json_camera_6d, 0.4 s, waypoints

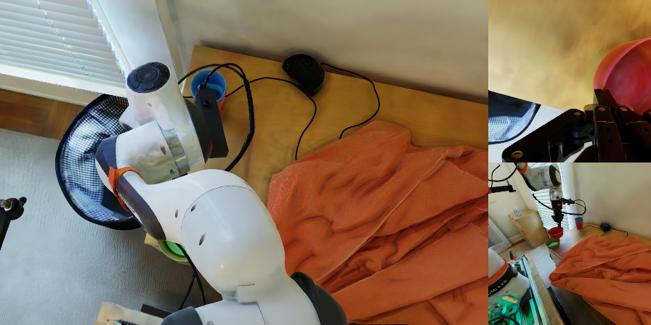R -126 31 1242, 7 47 88, 19 86 -48, 2. Camera 1338, 0 -23 -97
{"arm": {"position": [-0.126, 0.031, 1.242], "rotation": [0.979, -0.201, 0.029, 0.191, 0.857, -0.478], "gripper": 0.002}}

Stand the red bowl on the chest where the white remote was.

{"arm": {"position": [-0.117, -0.039, 1.282], "rotation": [0.954, -0.292, 0.069, 0.286, 0.814, -0.506], "gripper": 0.000}}
